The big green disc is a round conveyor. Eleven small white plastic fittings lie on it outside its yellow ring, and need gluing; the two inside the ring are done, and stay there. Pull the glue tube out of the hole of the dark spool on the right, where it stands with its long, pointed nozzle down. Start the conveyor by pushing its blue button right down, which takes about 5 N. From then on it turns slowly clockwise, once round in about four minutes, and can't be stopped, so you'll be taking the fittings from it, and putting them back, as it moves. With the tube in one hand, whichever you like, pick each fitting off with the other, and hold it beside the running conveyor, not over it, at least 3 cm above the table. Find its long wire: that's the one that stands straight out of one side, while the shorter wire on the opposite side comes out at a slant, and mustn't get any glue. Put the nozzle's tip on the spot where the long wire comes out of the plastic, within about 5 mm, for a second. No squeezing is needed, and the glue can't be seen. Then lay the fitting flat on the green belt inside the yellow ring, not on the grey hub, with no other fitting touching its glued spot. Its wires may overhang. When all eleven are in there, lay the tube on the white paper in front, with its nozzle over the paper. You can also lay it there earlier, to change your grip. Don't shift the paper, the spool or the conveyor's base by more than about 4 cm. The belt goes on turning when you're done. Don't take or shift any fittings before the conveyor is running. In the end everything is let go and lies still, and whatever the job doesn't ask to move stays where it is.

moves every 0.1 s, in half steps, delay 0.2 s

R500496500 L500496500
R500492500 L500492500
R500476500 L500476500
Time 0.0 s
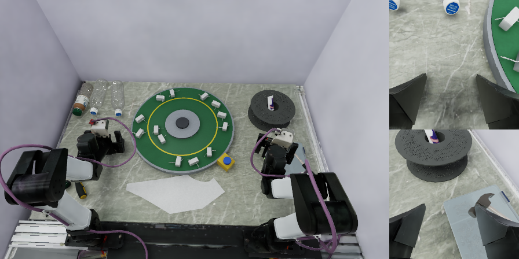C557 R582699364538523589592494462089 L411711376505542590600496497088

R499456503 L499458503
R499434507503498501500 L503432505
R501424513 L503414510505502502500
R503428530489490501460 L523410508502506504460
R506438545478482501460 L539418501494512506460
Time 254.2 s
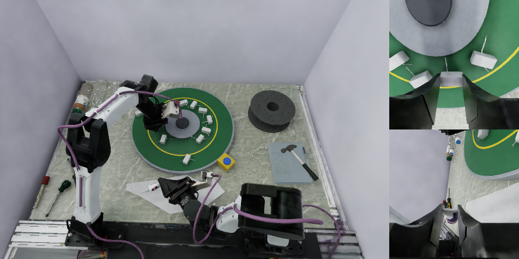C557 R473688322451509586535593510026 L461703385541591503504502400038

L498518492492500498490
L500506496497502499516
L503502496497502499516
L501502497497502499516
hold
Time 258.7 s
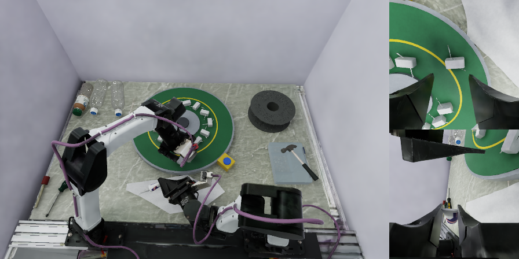C557 R473688322451509586535593510026 L486697349541588477437509423063

L498504501
L498504501
L498504501
L498504501
L498504501
L498504501
L500504500
L500504500
L499506498497498504500
L498508496494498506500
L495524491487496509500
L493538488483494514500
L494548489484492513500
L495548491488492511500
L499536494492494507500
L498534492494496506500
L496530493496498505500
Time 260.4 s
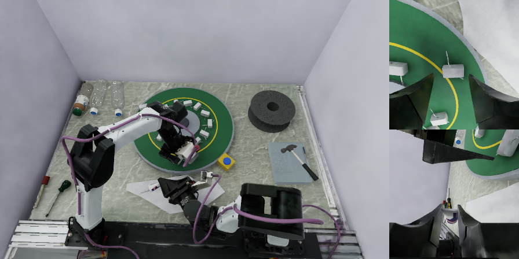C557 R473688322451509586535593510026 L485703348537588472438501422063

L496528493496498505500
L497524495497498504496
L496524497
L495522496497498504492
L494520497497498504495
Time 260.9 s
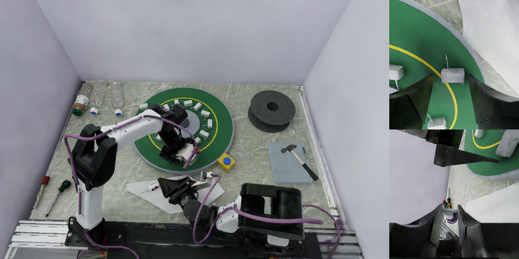C557 R473688322451509586535593510026 L485706348537588471439500421061

L494518497497498504491
L492516498496498505494
L491514496496498505490
L491512496496498505494
L493512495497498504460
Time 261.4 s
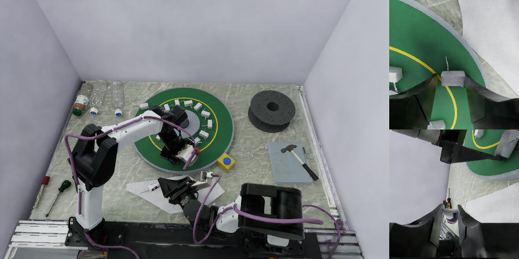C557 R473688322451509586535593510026 L485707348537588471439500421049

L491512496497498504460
L493504495497498504462
L493494495497498504462
L493460495497498504462
L494428497
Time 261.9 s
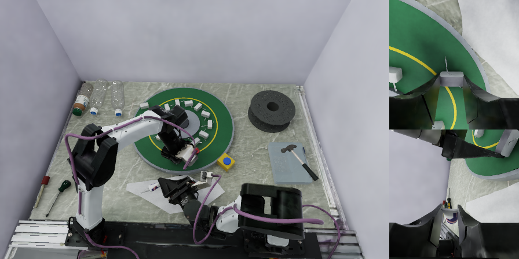C557 R473688322451509586535593510026 L485707348537588471439500421038

L487404498498488505490
L479394495500480509490
L450422484499464514490
L425442480499452519490
L409466479503444521490
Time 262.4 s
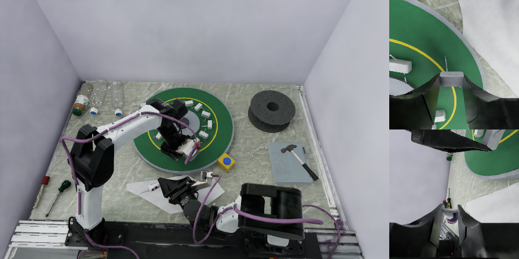C557 R473688322451509586535593510026 L485699348537588471442498419038

L399486483502438524490
L404498484505438522490
L414500488509436520490
L422496486512436518490
L427490488513436516490
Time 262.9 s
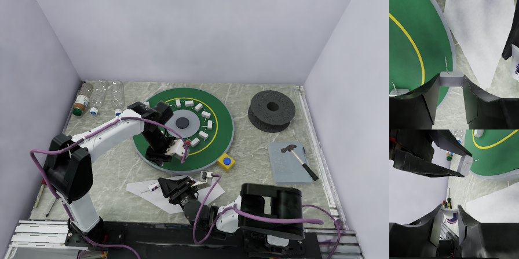C557 R473688322451509586535593510026 L469696340534591477469488406038

L431488486514434513490
L431488483514434513490
L435490477514432513490
L437490473513432511490
L441494468514432508490
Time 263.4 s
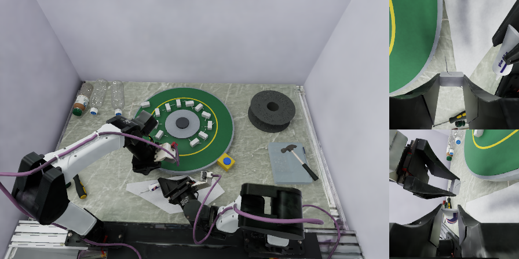C557 R473688322450509586535593510026 L457696332531594490503489401038

L444494465514430508490
L448496460513430507490
L452494458515430506490
L456496453514430504490
L459498447514432504490
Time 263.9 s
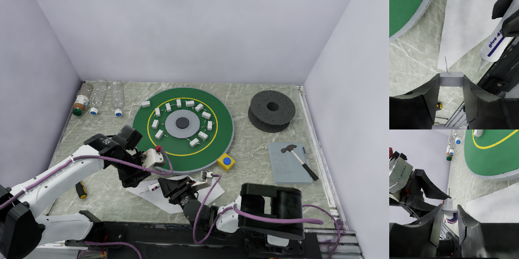C557 R473688322450509586535593510026 L447696321529596504539492408038

L471500447513432502490
L477502451511434503490
L483502468508446502490
L498504488506456503490
L508506502506464506490
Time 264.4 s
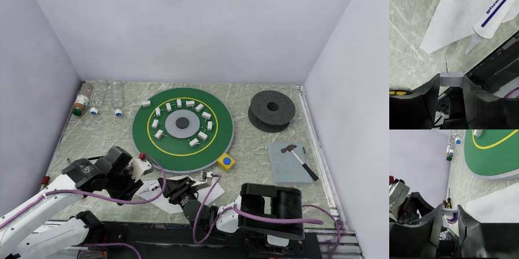C557 R473688322450509586535593510026 L442696309527595518567496425038

L517508506506472506490
L516508512507476505490
L516504521511480503490
L515502524513484502490
L518502524513488502490
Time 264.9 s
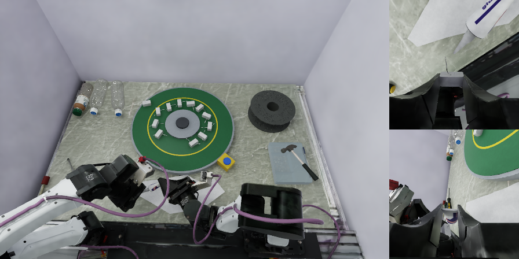C557 R473688322450509586535593510026 L445697305523595519576495435038

L518500524513490499490
L519500526513490499490
L514498526513492499490
L512498525512492500490
L506496524512492500490
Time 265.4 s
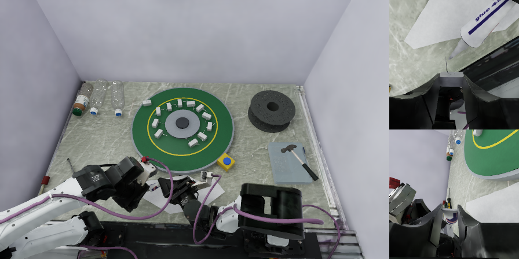C557 R473688322450509586535593510026 L448698305522596520578495437038

L506494524512494500490
L505494522514494501490
L505494522514494501490
L504494520512494500490
L502494517509496500490
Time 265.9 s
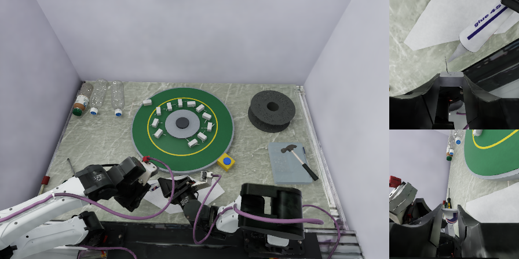C557 R473688322450509586535593510026 L448699305521595521579496438038

L501496511
L501496506
L500496504
hold
hold
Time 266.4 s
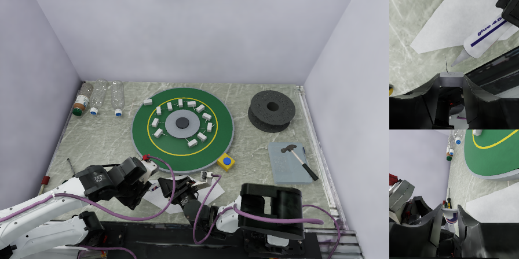C557 R473688322450509586535593510026 L449698308520594526580499440038

hold
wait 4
L504498500
L508498502
L512498505
L516500507
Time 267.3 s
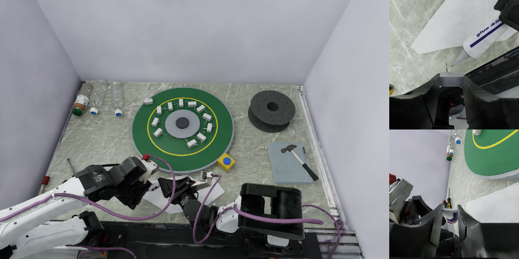C557 R473688322450509586535593510026 L449698308521594527580499440038

L516500509
L516498509
L515498506
L512498505
L508500502
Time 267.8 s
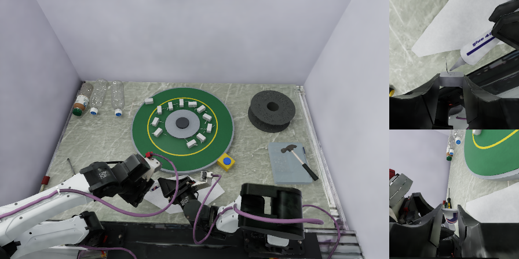C557 R473688322450509586535593510026 L451697310520594526580500440038

L507502501
L504502500
L504502500
hold
hold
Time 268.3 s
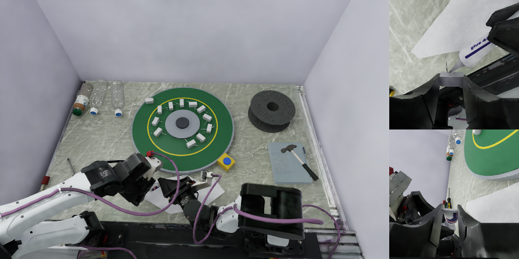C557 R473688322450509586535593510026 L452697310521594526580499440038

hold
hold
hold
hold
hold
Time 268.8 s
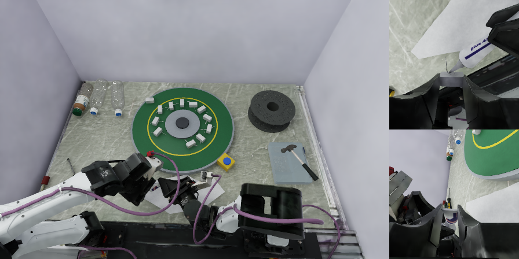C557 R473688322450509586535593510026 L452697310520594526580499440038

hold
hold
hold
hold
hold
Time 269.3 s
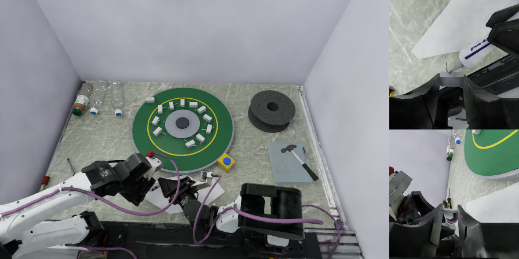C557 R473688322450509586535593510026 L452697310520594526580499440038

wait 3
L495500498
L488500495
L465502487
L442502477
L425504475
L418508475496500505490
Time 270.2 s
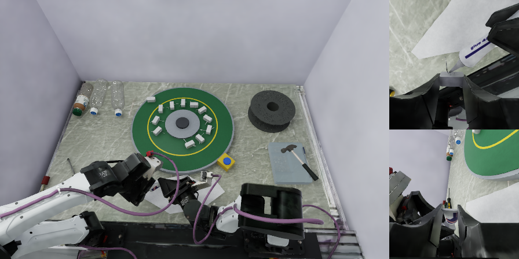C557 R473688322451509586535593510026 L452697310521594527580499440038

L436514496493498508490
L455518518491498512490
L480516543491500509490
L497512561496500505490
L514500579502500499490
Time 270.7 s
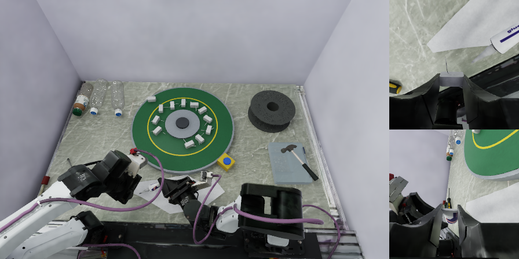C557 R473688322451509586535593510026 L441696313522592532583499445038

L524488589509500495490
L530482595511498494490
L531486593509496495490
L529490589506496494490
L529490587506496494490
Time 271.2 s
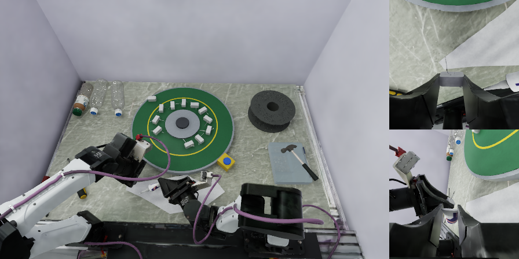C557 R473688322451509586535593510026 L444698328518593531585501448038

L529488587508494493490
L534488586509494495490
L536488585507492496490
L535490584507492496490
L535490584505490497490
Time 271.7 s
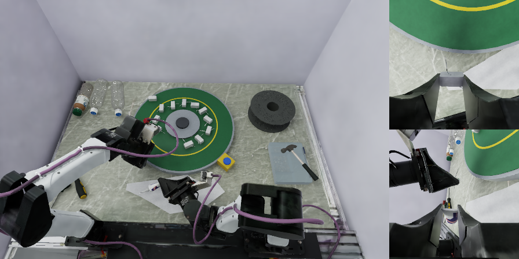C557 R473688322451509586535593510026 L449698343519592534587501451038

L533492580505488497490
L535490581505486497490
L537492580505486497490
L538500577505484497490
L539508575505486497490
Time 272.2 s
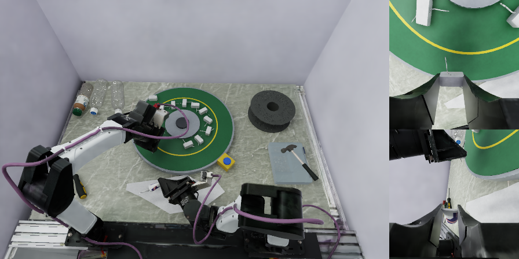C557 R473688322451509586535593510026 L458697359520590538588500453038

L532522558504486498490
L525532546504488500490
L513534527504490500490
L508534514504492500490
L504524507504494500490
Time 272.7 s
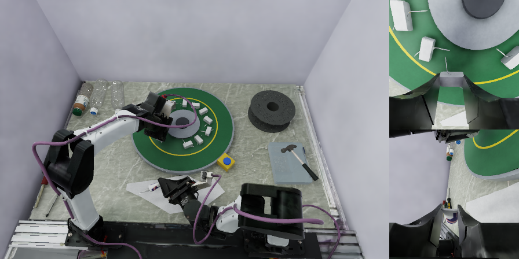C557 R473688322451509586535593510026 L465702373519589541592499460038

L499524498
L496526493
L494528489496498505490
L494524489496498505490
L491522489496498505490
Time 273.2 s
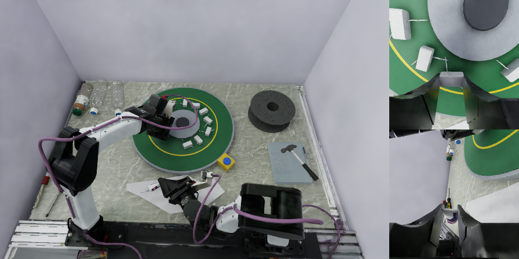C557 R473688322451509586535593510026 L467705376520587544592498462038

L491518489496498505490
L491516487496498505490
L489516488496498505516
L489516488496498505516
L489516488494498506516
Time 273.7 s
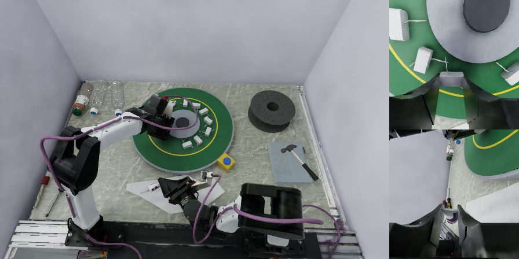C557 R473688322451509586535593510026 L467706376521587545592498462038

L488514491496498505500
L492502493
L492492493
L494460494
L495432496
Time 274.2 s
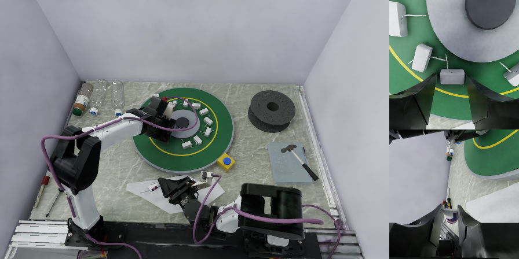C557 R473688322451509586535593510026 L466707375519588544592499462053

L498412501
L501396511505498497500
L497408524511496496500
L492420536518494495500
L491428562524492494510
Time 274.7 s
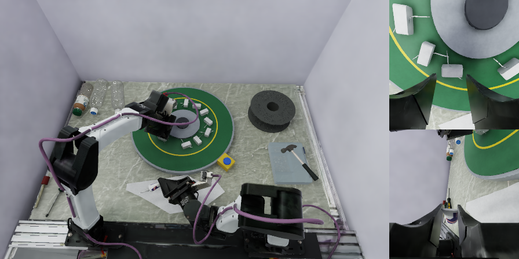C557 R473688322451509586535593510026 L466701376518589542593499462053

L489428584527490492510
L487428605533488489507
L489440616534488491500
L489460613530490493500
L491470612528492493500
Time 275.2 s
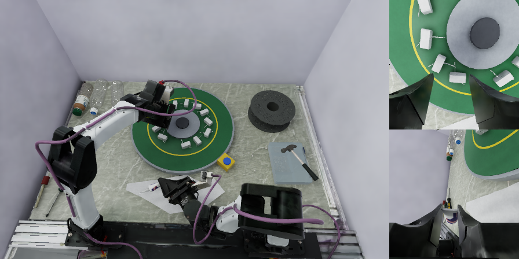C557 R473688322451509586535593510026 L466693384518584551594500466063

L492468614530492493500
L490464618535492492500
L490462619536492491500
L490464619536494491500
L490468622536494491500
